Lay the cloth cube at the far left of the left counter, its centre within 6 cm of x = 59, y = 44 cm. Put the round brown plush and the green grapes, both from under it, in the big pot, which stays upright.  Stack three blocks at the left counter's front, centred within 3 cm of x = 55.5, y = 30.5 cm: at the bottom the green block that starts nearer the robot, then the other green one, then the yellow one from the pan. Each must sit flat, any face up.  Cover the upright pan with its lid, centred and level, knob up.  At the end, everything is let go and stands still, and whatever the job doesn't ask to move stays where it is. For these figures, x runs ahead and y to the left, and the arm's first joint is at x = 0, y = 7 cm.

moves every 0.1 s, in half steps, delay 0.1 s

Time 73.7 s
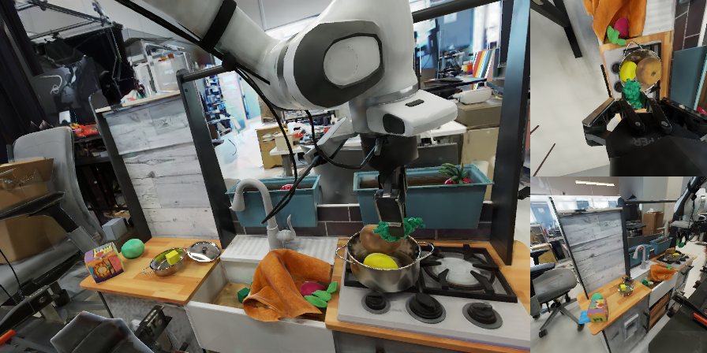C518 R545566344508600504551492585038e442446299

R506492538502490504490
R501492539503490502490
R497492541503490502490
R494492542503490502490
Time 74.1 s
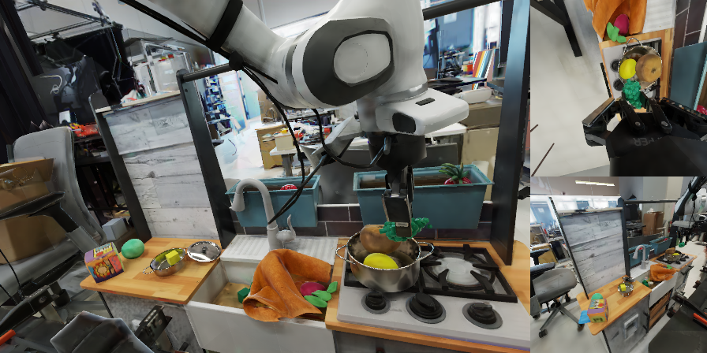C518 R547566343508600504551492586038e444447298

R494492542503492502490
R495492540503492502490
R495494533501494503490
R497496522
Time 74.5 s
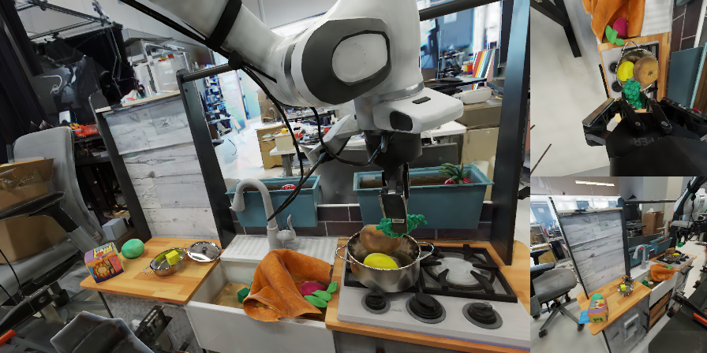C518 R546565346507600505549492587038e444448298

R501500510
hold
hold
R501500496
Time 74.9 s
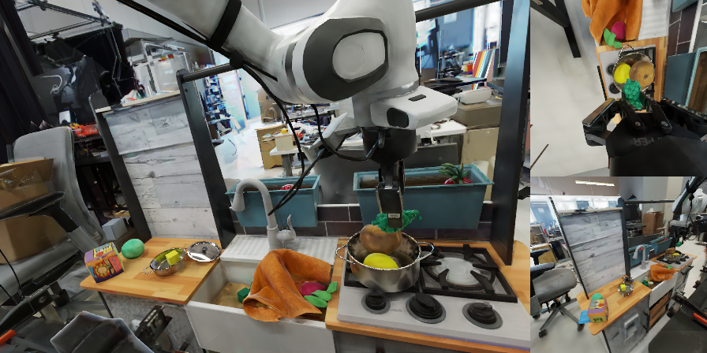C518 R546565349507600505547492588038e444449299

R501498496
R499496497
R499496497
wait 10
R499504502503484499490
R502510501504470501490
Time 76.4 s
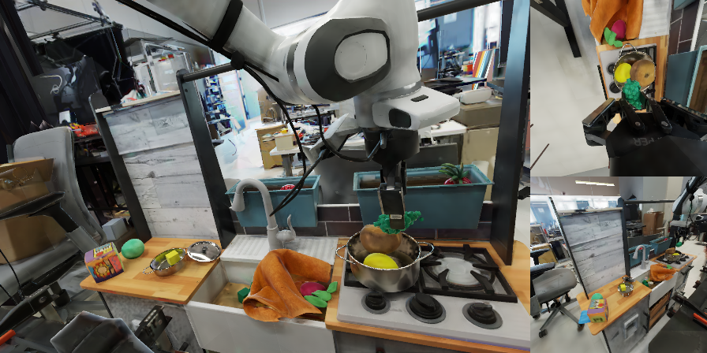C518 R546565348507600505547493588038e444450298

R504516501506456502490
R507522500509450501490
R513522502511446502490
R517522504512446500490
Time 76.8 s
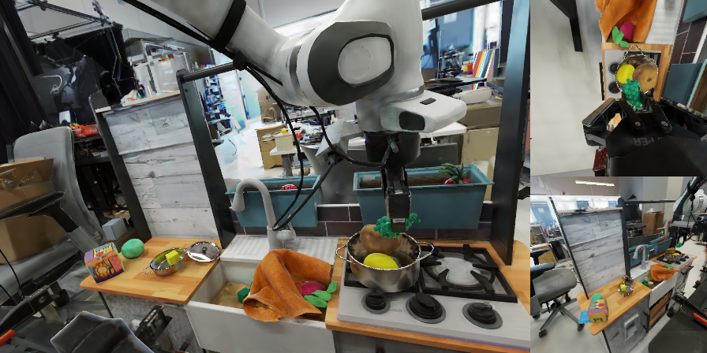C518 R546567348504600507530492595038e446450297

R520524506512444500490
R521526509512444500490
R521530509512444500490
R521534509512444500490
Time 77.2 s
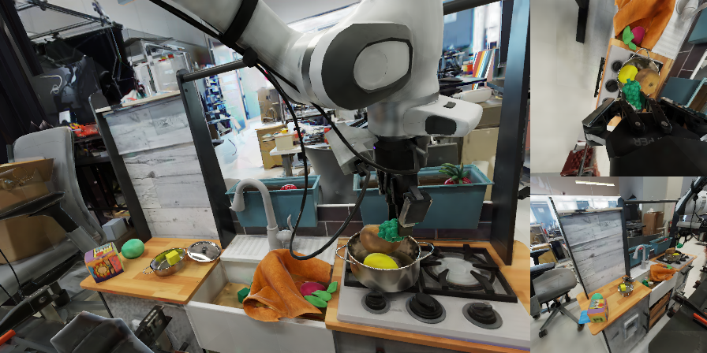C518 R547568347501599512504488599038e449451293

R521536509511448502490
R519536508509452501490
R521542509507466500490
R519544508508480498490
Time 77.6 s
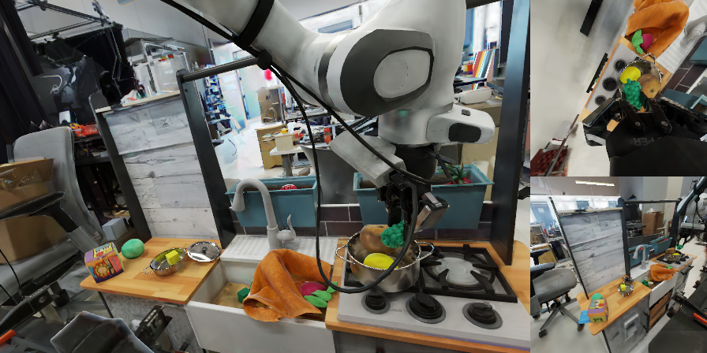C518 R547571347496599514481485597038e453455290

R518544509506488499490
R515542510506492499490
R515536510506494499490
R514534507506496499490
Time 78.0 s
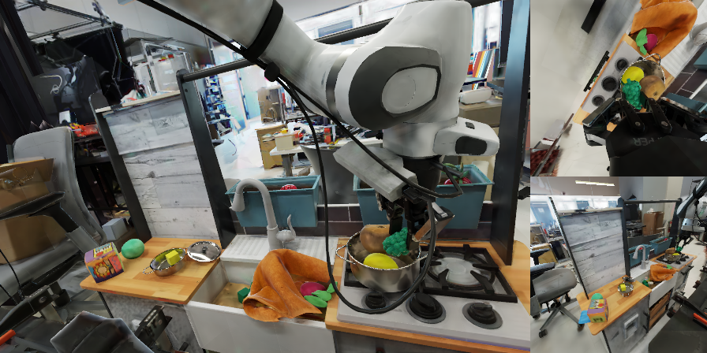C518 R548575348495599515476484596038e454460290

R513532506506496499490
R514532504504496498490
R514528504504496498490
R514522504505496496490
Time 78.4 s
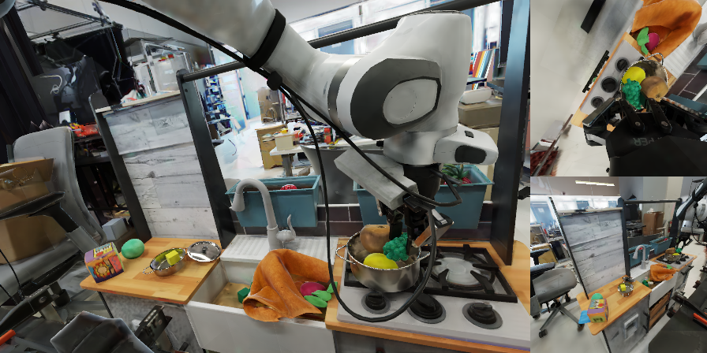C518 R548578348494599515475484596038e455462290

R514518504507498497490
R514514504507498497490
R514514504507498497490
R514514504505498496490
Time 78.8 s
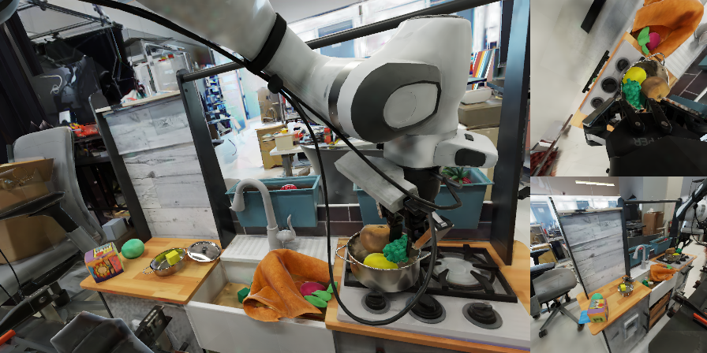C518 R548579348494599515475484596038e455463290

R514514504
R511512505
R507508504
R504502505
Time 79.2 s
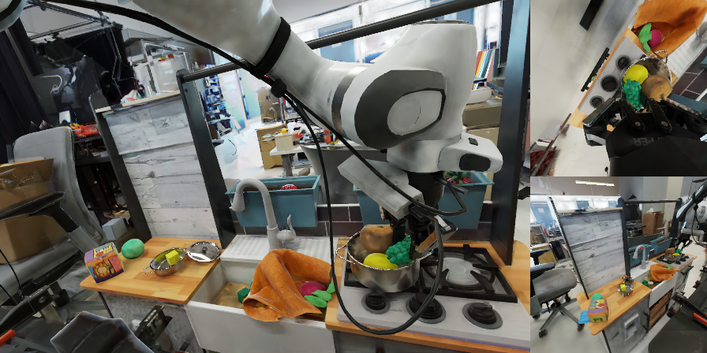C518 R549581348495599516474483595038e456464289

R502498504
R499496502
hold
hold
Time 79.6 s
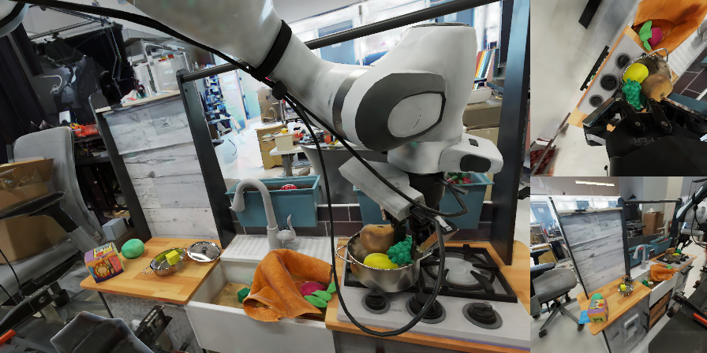C518 R550581348496599517474483595037e456465289

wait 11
R497498501499500502514
R497498498499500502512
R497498498499500502512
R497498498499500502506
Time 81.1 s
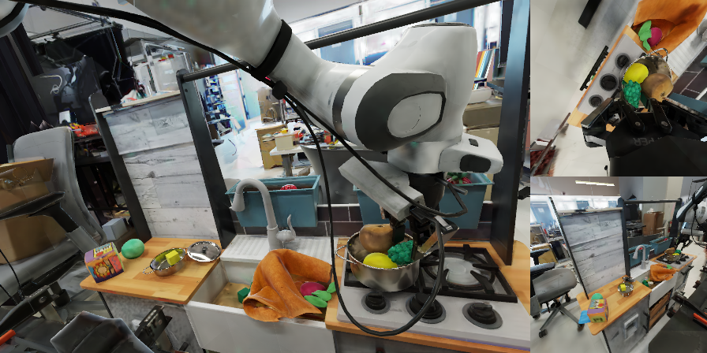C518 R550581349496598517474483595046e456465289

R497498498
R496498499
R496498499
R497498498
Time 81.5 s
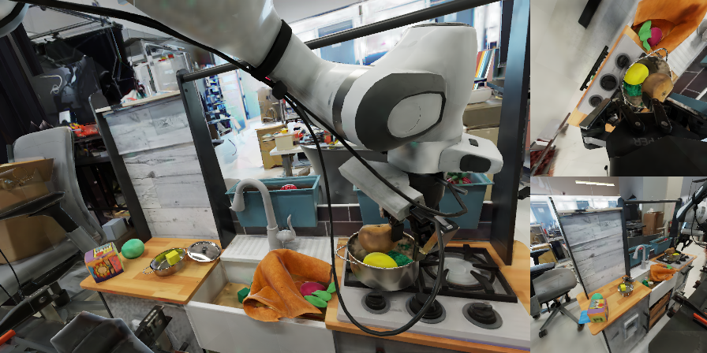C518 R550581349496598517474483595049e456465289

hold
hold
hold
hold
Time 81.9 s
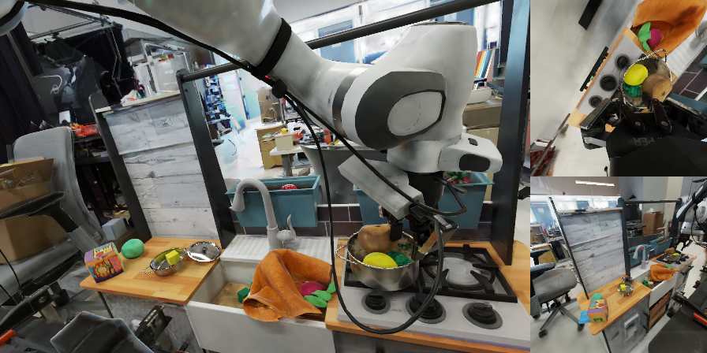C518 R550581349495598517474483595049e456465289

hold
R503490495
R504480491
R503456488
R501438484
R476422494500498500500
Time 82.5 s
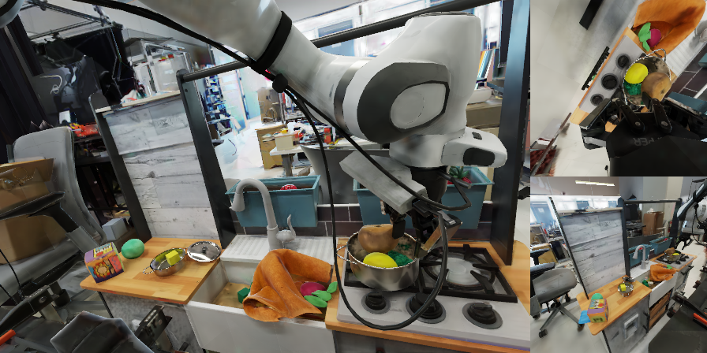C518 R550579348496599516474483595049e456464289

R451414502
R422436516497492498500
R406462527496488495500
R401484531494486491500
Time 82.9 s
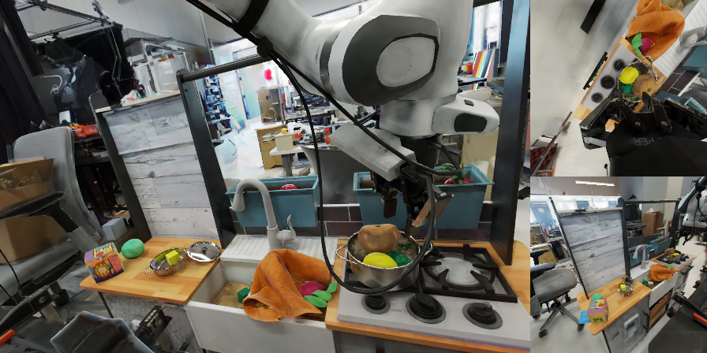C518 R545566349495598517473483595049e452452289

R426500518494488491500
R430506516492488490500
R434506517493488488500
R430504523494486487500
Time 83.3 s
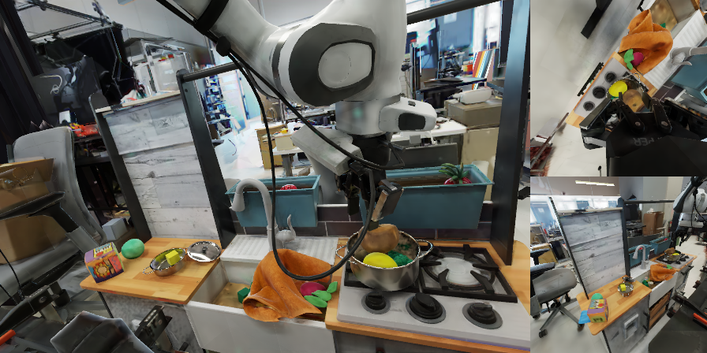C518 R532566354495599514468485594049e445443293

R446502520494488487500
R441500524493486488492
R439502527492486487492
R431504532493486486494
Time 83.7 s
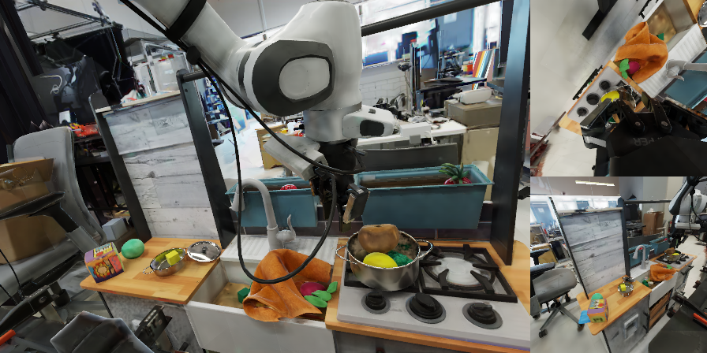C518 R521567358496599512463488592044e440438296

R448502528494490487500
R444504530494490487500
R443504532494488487500
R437506538494486484500
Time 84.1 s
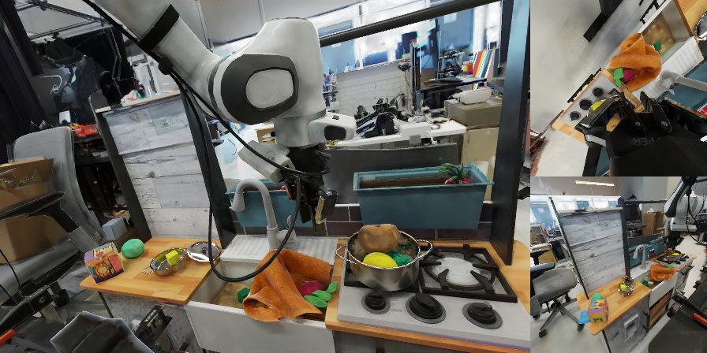C518 R510569362498600509458491590041e435435299

R452504533495488485500
R447506537497488486500
R446506539496488488500
R438508543494486487500
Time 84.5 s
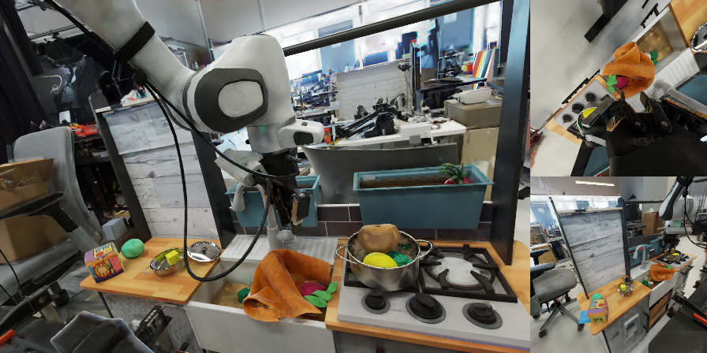C518 R499570367500600506453495588041e429433302

R454506537496488488500
R449506541497488486500
R447508544497488486500
R438510548495486485500
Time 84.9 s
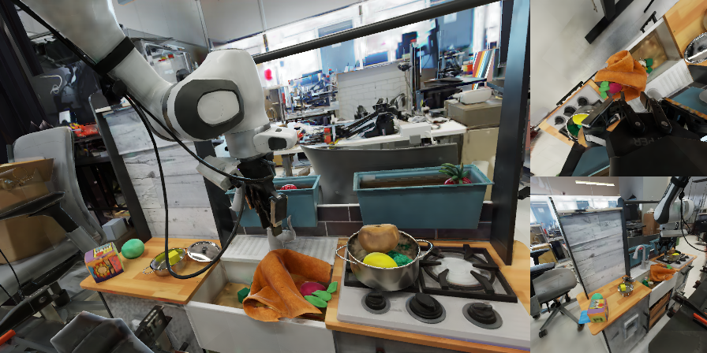C518 R489572371502600503448499585041e424433305

R453508543497488486500
R449508545499486487500
R448512547499486487500
R440514552497484486500
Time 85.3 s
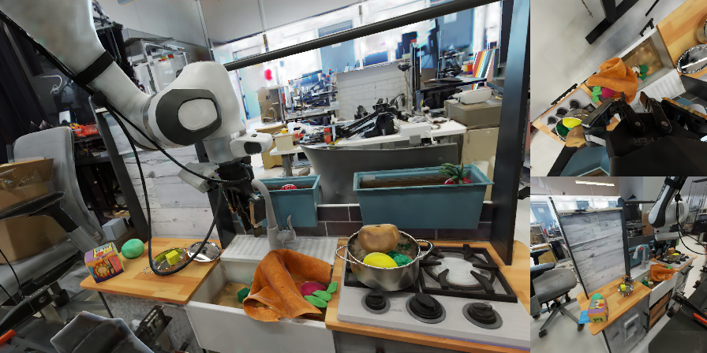C518 R479574376505600500444502583041e418433308

R454512544499488487500
R451522549500486486500
R450530551500486486500
R445540555498484484500
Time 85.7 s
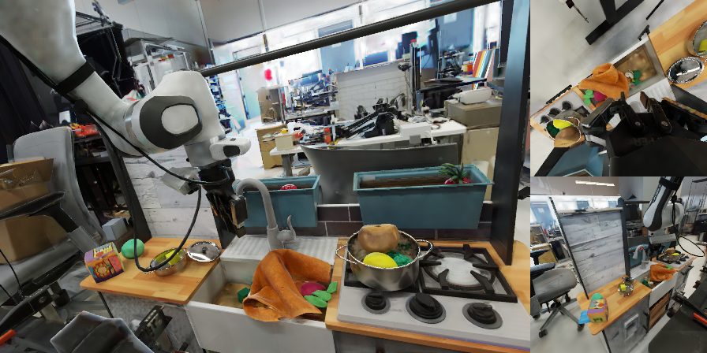C518 R468575380507600498440506580041e412433311

R460538550499488487500
R468556549500490488500
R480572549502492489500
R483588551502492489500
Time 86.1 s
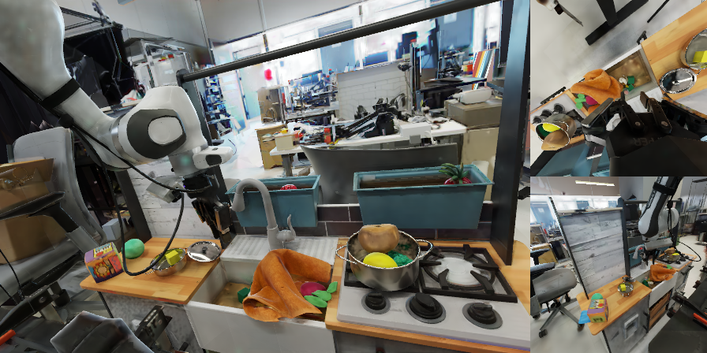C518 R459580383509599496437509577041e407436314

R493574551504492491500
R502584549504492491500
R508590546505494492500
R512594544506494494500
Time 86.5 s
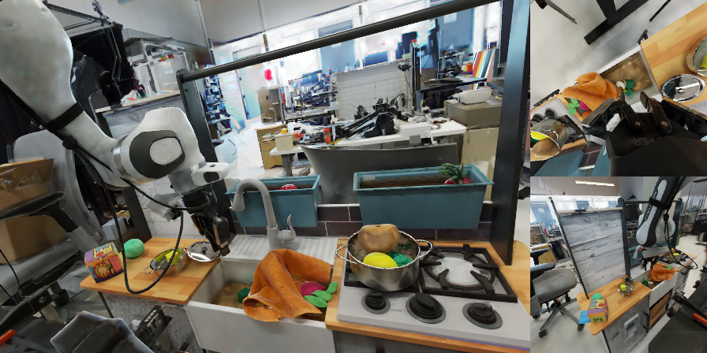C518 R456590384511599495436511576041e406443318

R510590543506496494500
R508582543507496497500
R508572543507496497500
R506560545508496498500
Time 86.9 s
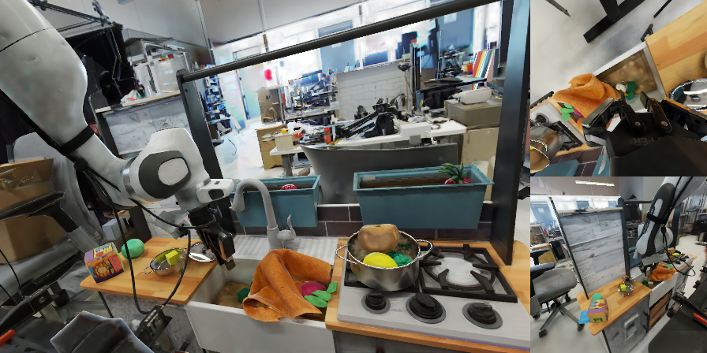C518 R457600384513599494436513575041e406451321

R506552542508496498500
R504546541508498498500
R503544540508498498500
R503542540507498500500
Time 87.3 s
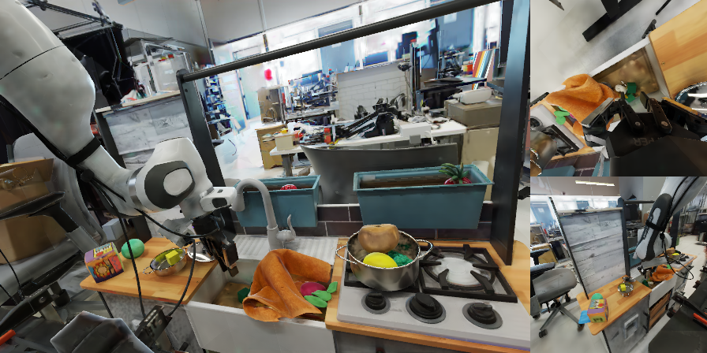C518 R458605385514599494435514575041e407455322

R502542537509496501500
R502542537509496501500
R502536537509496501500
R500530536507496500500
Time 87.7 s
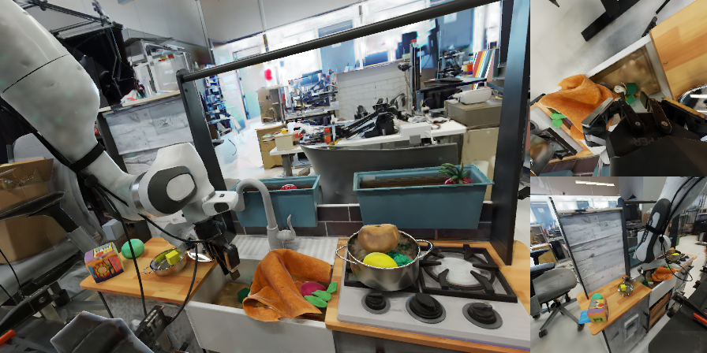C518 R458608385514599494436513575041e407458323

R500524536507496500500
R499522535507496500500
R499520535507496500500
R498520532507496500500
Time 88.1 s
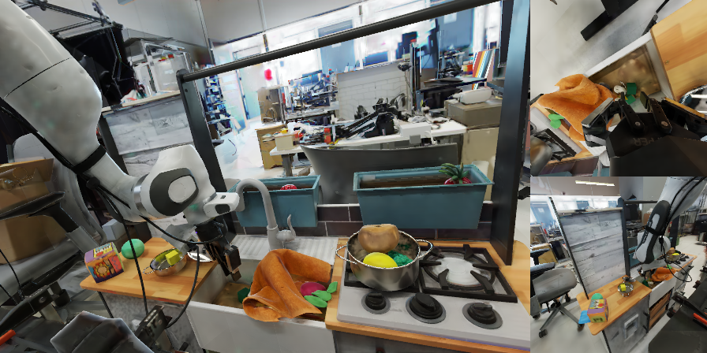C518 R458609386514599494436513575041e408459323

R500518529507496500500
R503514521
R504508512
R504502505
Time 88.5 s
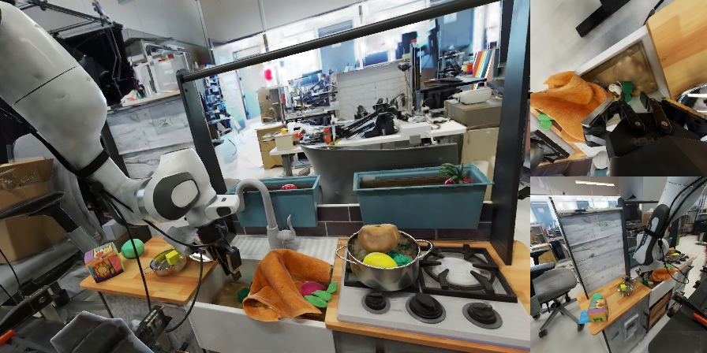C518 R458611389513599498434511575041e409462323

hold
R498494499
R497494498
R497496498
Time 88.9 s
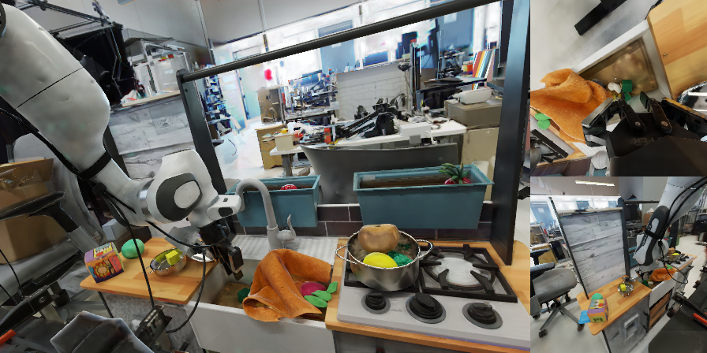C518 R458612390514599498434510575041e410463323

R498496496
R498496496
R498496496
R498496496
R498496496
R498496496
R498496496
R498496496
R498496496
R498496496
R498496496
R498498496
R498498496
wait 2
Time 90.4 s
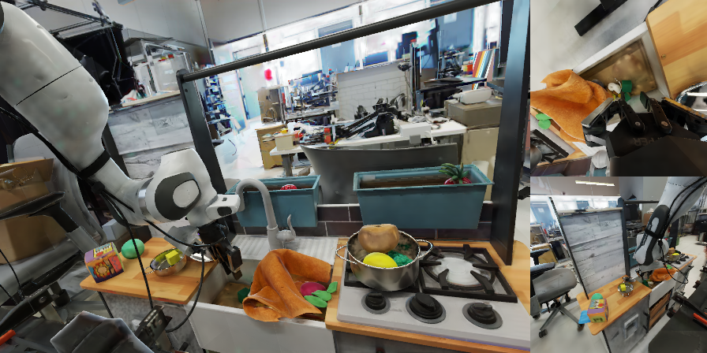C518 R458611390513599498434510575041e410462323

hold
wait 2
R502512497508500495500
R502522494514500493500
R502540489519500489500
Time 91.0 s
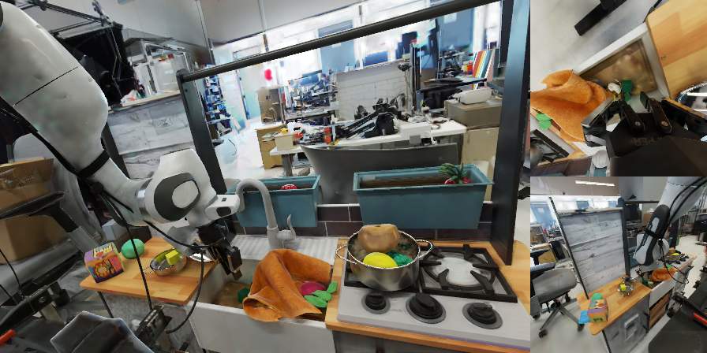C518 R458611390514599500434510575041e409462323

R502556487522502488500
R503566492517502492500
R506568499510502495500
R507560507507500497500
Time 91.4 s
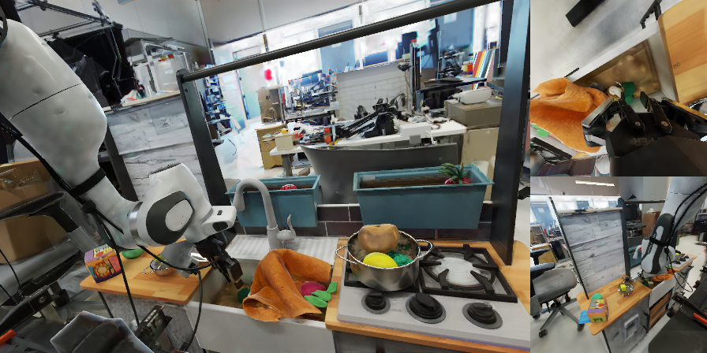C518 R458617387519598507435507576041e409465324

R509544515506500499500
R512538522506500499500
R512536525506502499500
R514538523506502499500
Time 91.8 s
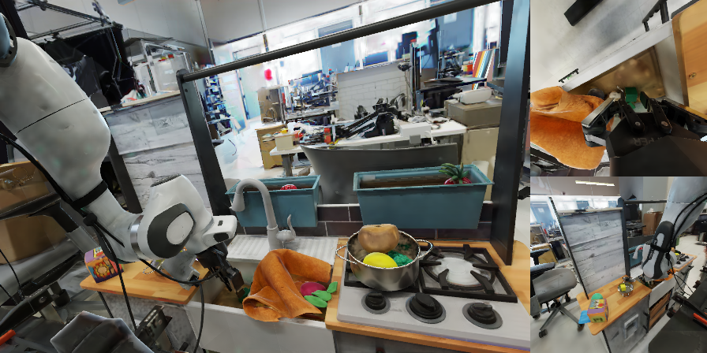C518 R458622386520598508435507575041e409469324

R515540522
R517542518
R517542518
R518538516
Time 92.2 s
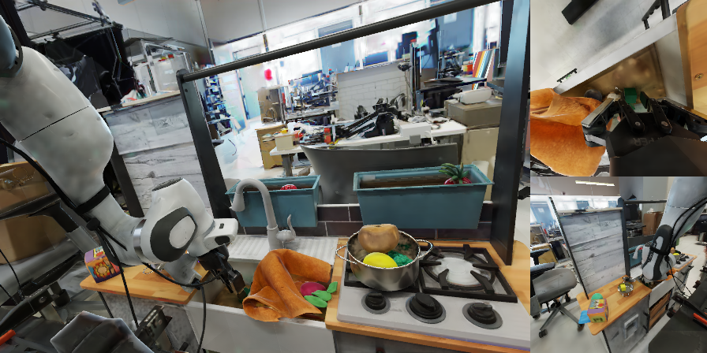C518 R458624387520598508435507575041e409472324

R516532515
R515526514
R515522514
R513520513
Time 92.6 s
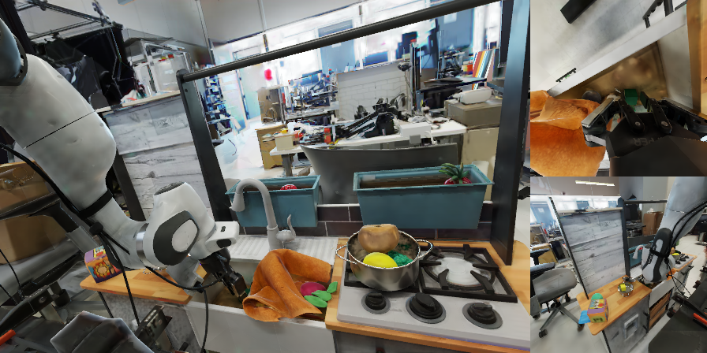C518 R459626387520598509435507575041e409474324

R511518512
R508514510
R505508508
R500502507
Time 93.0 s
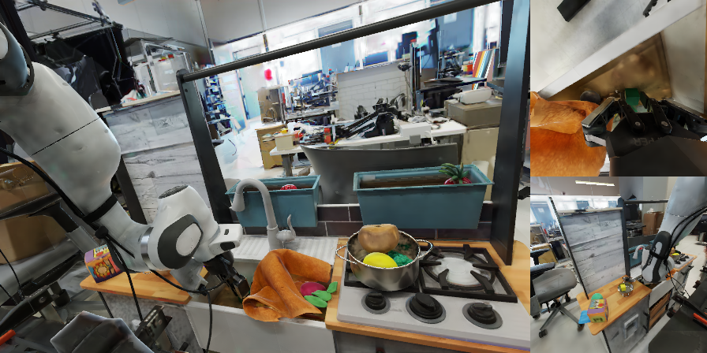C518 R460629388521597509436506576041e410477324

R497496505
R494494501
R494496498
R495496497
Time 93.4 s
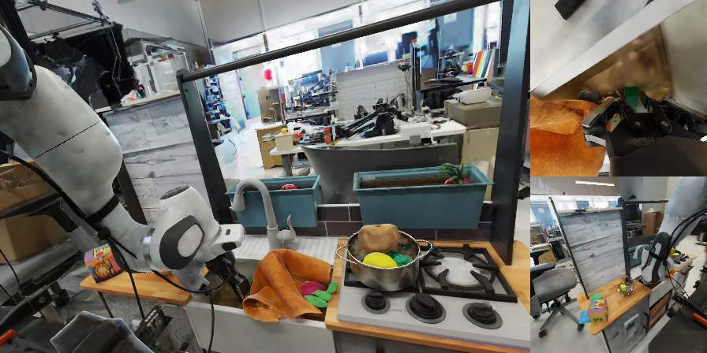C518 R461629389521597510436506576041e410478324

R495496497
R495496497
R495496497
R495496497
R495496497
R495496497
R495496497
R495496497
R495496497
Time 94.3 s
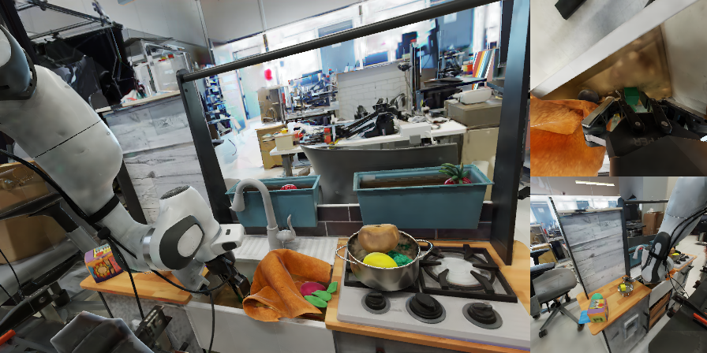C518 R461629389521597510435506576041e410478324

R497498498
hold
hold
hold
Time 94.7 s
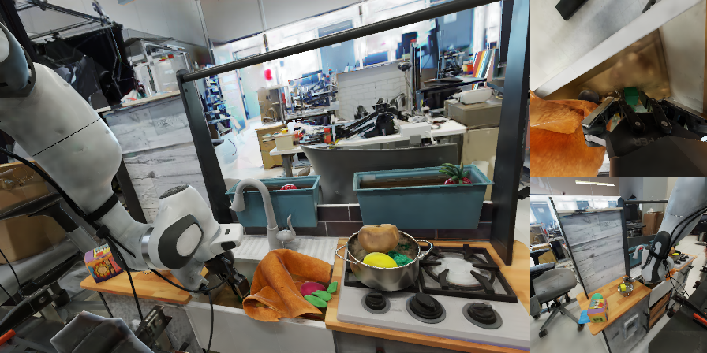C518 R460628389520597510435506576041e410477324

hold
R500500500500500500460
R500500500500500500460
R501500498500500500462
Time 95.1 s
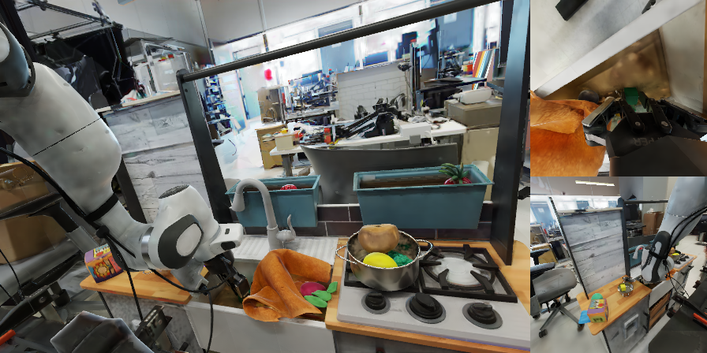C518 R460628389520597510435506576034e410477324

R501502498500500500471
R501502498500500500471
R501502498500500500471
R494492498497500505490
R486482500495500511490
R478458500493498514490
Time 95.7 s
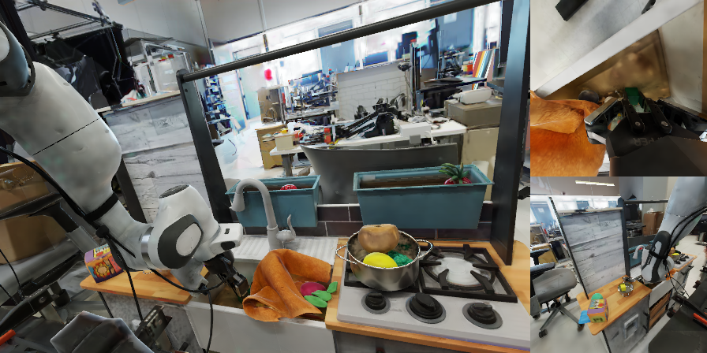C518 R460628389520598510435505576029e411476324

R471438500492496516490
R473408497492494512490
R477386492496494507490
R484362485496492502490
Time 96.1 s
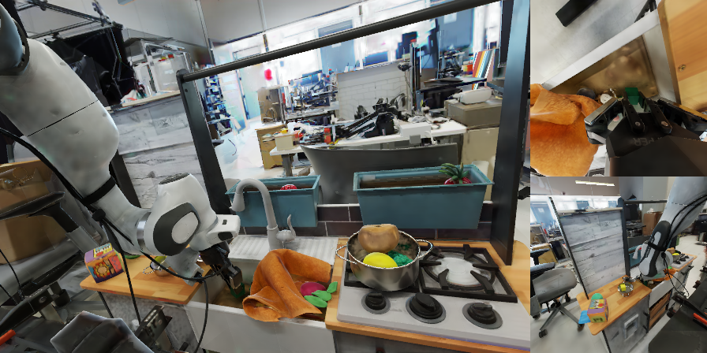C518 R456621391514599510433502575029e412469323

R486346477497490501490
R489334473497488498490
R485328471497488498490
R457342474497488498490
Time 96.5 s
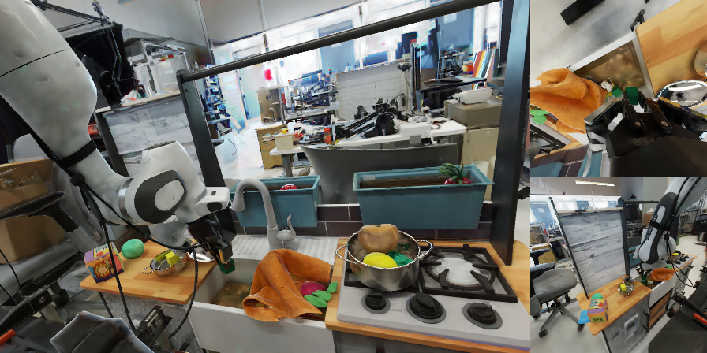C518 R453601392513598513429500571029e411451320

R430356476497488498490
R413398479498490496490
R407436482498492496490
R412462485497494493490
